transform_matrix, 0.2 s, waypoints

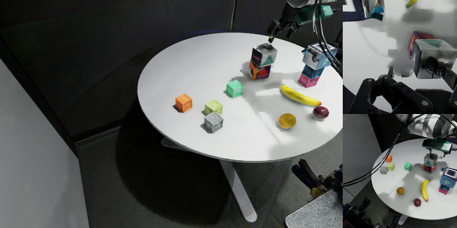R 748 -228 193, 21 -3 -98, 13 99 0, 88. Camera 152 533 657, 65 -24 -72, -42 -90 -9
matrix: -0.969 0.129 0.211 0.748 0.126 0.992 -0.030 -0.228 -0.213 -0.003 -0.977 0.193; gripper: 0.088

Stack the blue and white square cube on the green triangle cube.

matrix: -0.970 0.129 0.205 0.699 0.125 0.992 -0.030 -0.254 -0.207 -0.003 -0.978 0.209
